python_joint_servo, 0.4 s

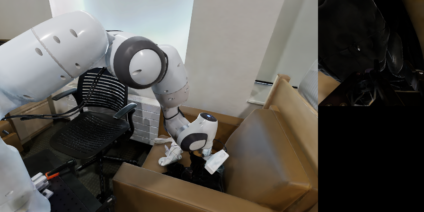R joints -21 61 -2 -95 4 156 -109, 581 -248 126, 0 0 -100, -99 15 1, 41. Camera 16 -425 818, 70 52 -49, 62 -78 6
arm.servo_j([-0.370, 1.066, -0.028, -1.660, 0.073, 2.716, -1.897])
arm.gripper.move(0.041)

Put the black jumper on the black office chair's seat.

arm.servo_j([-0.377, 1.157, -0.023, -1.567, 0.082, 2.717, -1.882])
arm.gripper.move(0.042)
